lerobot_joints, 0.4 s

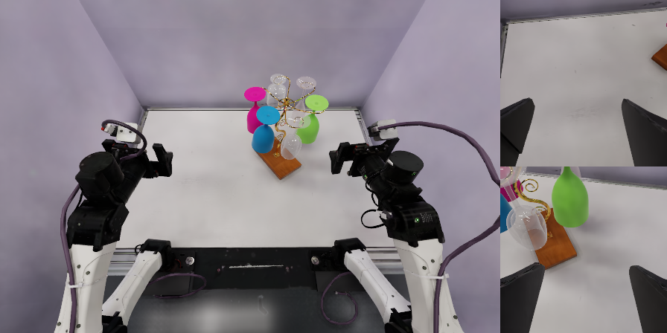R joints 7 40 61 -37 0 0, 245 -273 341, 96 13 -25, 13 -99 0, 85. L joints -5 38 61 -36 1 -1, 242 278 344, 97 -10 -24, -10 -99 0, 85. Camera -110 10 853, 51 0 -86, 0 -100 0
{"right_j1.pos": 7.4, "right_j2.pos": 39.6, "right_j3.pos": 61.3, "right_j4.pos": -36.6, "right_j5.pos": 0.1, "right_j6.pos": 0.4, "right_grip.pos": 99, "left_j1.pos": -5.3, "left_j2.pos": 38.1, "left_j3.pos": 60.7, "left_j4.pos": -36.5, "left_j5.pos": 1.0, "left_j6.pos": -0.6, "left_grip.pos": 99}

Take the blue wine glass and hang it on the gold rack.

{"right_j1.pos": 7.4, "right_j2.pos": 39.6, "right_j3.pos": 61.3, "right_j4.pos": -36.6, "right_j5.pos": 0.1, "right_j6.pos": 0.4, "right_grip.pos": 100, "left_j1.pos": -4.9, "left_j2.pos": 38.9, "left_j3.pos": 60.8, "left_j4.pos": -36.5, "left_j5.pos": 1.5, "left_j6.pos": -0.2, "left_grip.pos": 100}
